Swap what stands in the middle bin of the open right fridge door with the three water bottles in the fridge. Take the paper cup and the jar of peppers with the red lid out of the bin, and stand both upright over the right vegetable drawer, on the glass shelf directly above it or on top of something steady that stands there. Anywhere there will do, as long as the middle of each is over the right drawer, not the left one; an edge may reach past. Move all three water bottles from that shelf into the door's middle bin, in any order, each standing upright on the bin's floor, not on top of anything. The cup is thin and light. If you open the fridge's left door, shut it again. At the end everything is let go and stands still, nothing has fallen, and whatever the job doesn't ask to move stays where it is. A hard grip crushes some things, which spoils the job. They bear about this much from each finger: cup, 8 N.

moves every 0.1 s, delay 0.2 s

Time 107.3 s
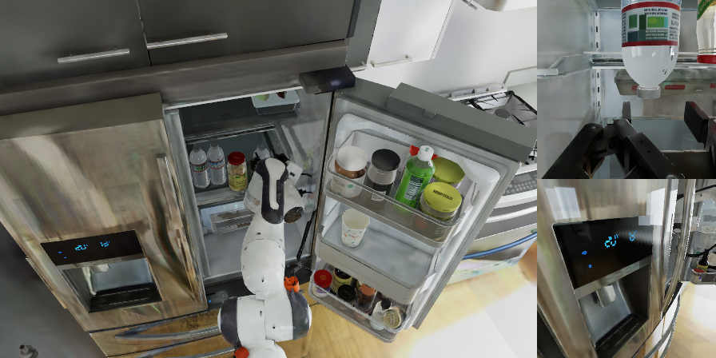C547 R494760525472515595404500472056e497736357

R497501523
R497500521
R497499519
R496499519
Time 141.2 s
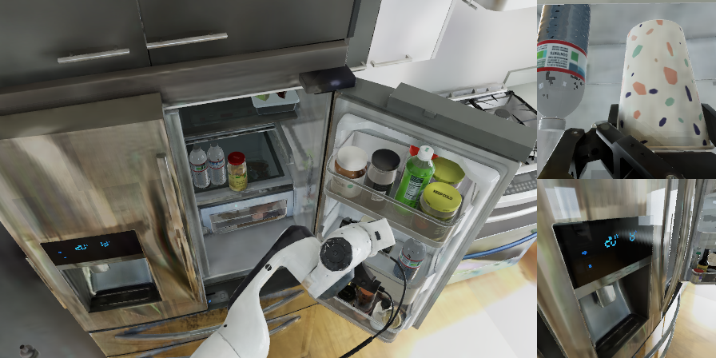C547 R574737422545562564418500558078e463734302

hold
R490499499501501499500
R481497499502500498500
R468496499503499498500
R457496497503498497500
R451499497503496498500
R449503496503495498500
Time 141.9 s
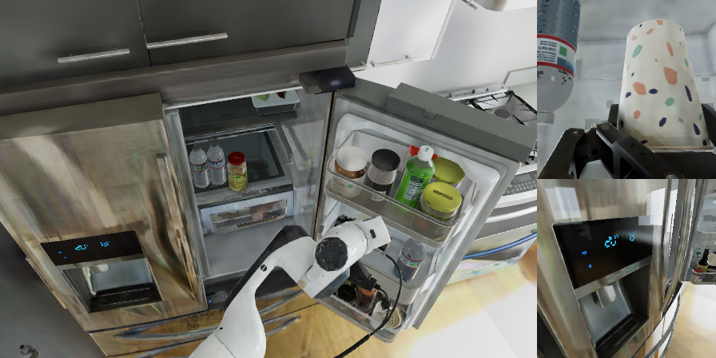C547 R569735423544560566417500556078e461735301

R449506497503492499500
R450508498502491499500
R451510500502488498500
R453510501502486498500
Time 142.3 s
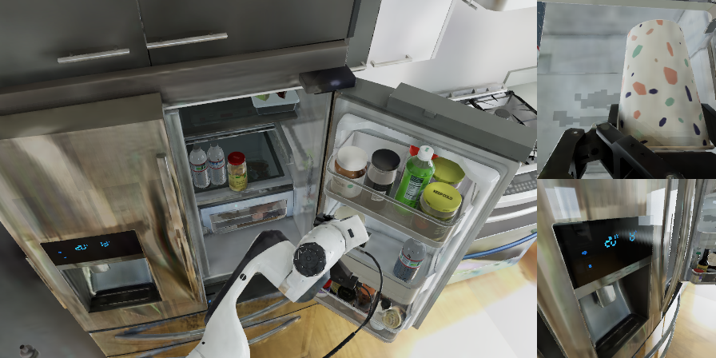C547 R554733425539557572413499549078e457739294

R454511502502484499500
R456511503502483499500
R457512505501482499500
R457512508501481499500
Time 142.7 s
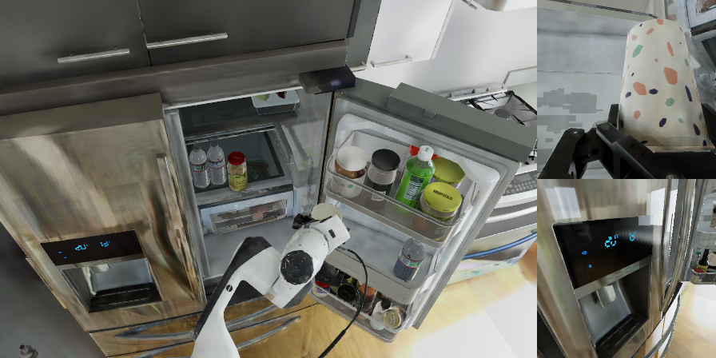C547 R538733428528555579406499534078e457741286

R459514512501481499500
R460516515501481499500
R464518520501482500500
R467520525501484500500
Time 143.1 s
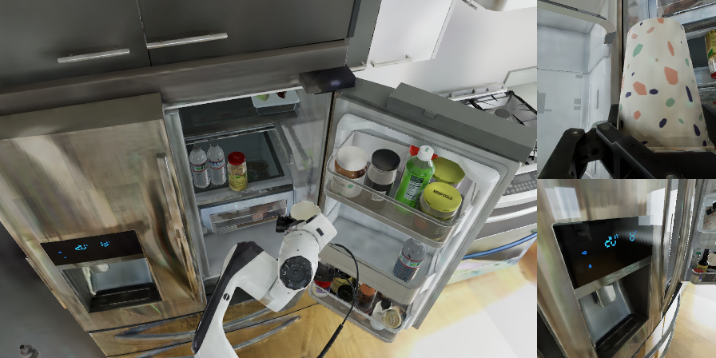C547 R525734431514553584401499516078e462741280

R472521529501486499500
R475522533501487499500
R477523536501488499500
R479522538501489499500
